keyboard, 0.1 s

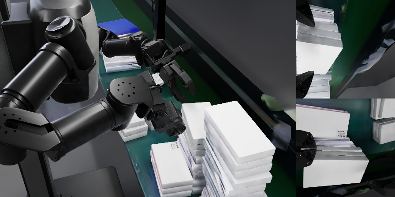R 96 686 809, 36 80 48, 86 -48 16, 0. L 157 693 989, 57 53 -63, 17 -82 -55, 92. Camera 926, 0 57 82, 100 0 0

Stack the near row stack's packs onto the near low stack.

R> a1 w1 j1 L> r1 w1 x1
